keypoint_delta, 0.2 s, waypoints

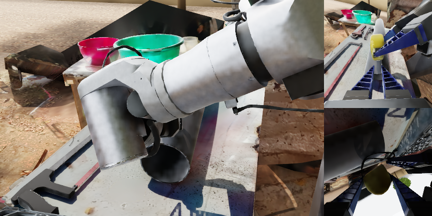R 5 297 682, -71 70 -12, -24 -39 -89, 79. L -4 325 630, 23 44 87, 97 -17 -17, 23. Camera 472, 0 41 91, 100 0 0

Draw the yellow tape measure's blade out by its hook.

R500500500490484464510516536 L502502506496501500505499499
